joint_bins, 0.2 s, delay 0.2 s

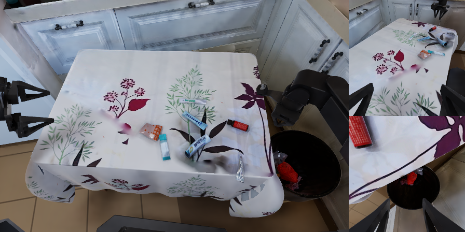R joints -117 48 122 -69 -105 47 84, 607 -355 63, 2 -1 -100, 89 -46 2, 48. L joints 48 -66 -7 96 111 -34 -79, 502 333 195, 46 -79 -42, -87 -50 0, 99. Torso joints 300. Base. Camera 209 -77 677, 52 9 -85, 12 -99 -4

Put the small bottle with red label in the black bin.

130 109 121 110 127 121 125 125 128 128 128 128 128 128 128 253 128 128 128 129
